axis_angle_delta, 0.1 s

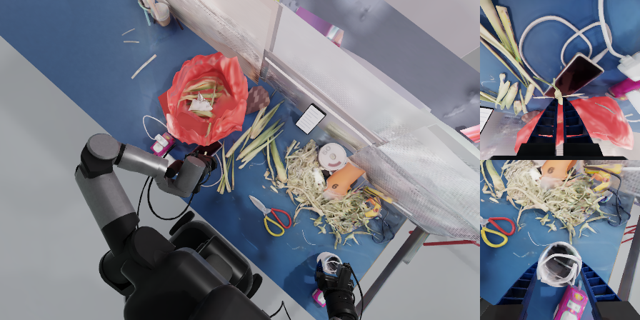R 305 -310 97, 48 25 -84, 46 -89 0, 71. L 307 332 77, 34 19 -92, -52 85 -1, 8. Camera 261 118 1230, 11 8 -99, 65 -76 1

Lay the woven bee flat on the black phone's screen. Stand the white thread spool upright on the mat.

right gripper: 6.2
left position: -0.6 4.1 1.2; rotation: 0.30 -0.08 0.95 5.3; gripper: 0.7
